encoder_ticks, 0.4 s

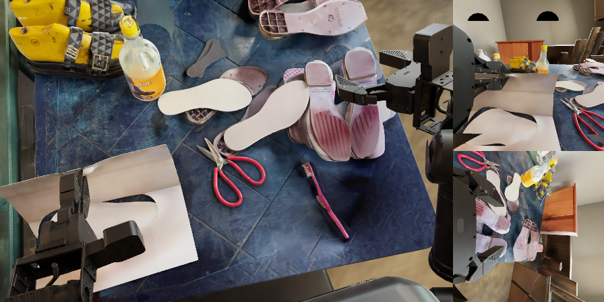R joints 4 -13 -21 -138 11 75 48, 481 -343 166, 78 21 -59, 25 -97 -2, 108. L joints -14 73 -65 -158 -56 81 -29, 399 236 180, 87 1 -48, -48 0 -87, 9. Camera 156 25 807, 32 -9 -94, -28 -96 0
2094,1895,1812,476,2171,2898,2590,108,1885,2875,1307,250,1416,2966,1719,9

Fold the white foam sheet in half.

2094,1895,1812,476,2171,2898,2590,108,2106,2884,1259,229,1374,2993,2047,0
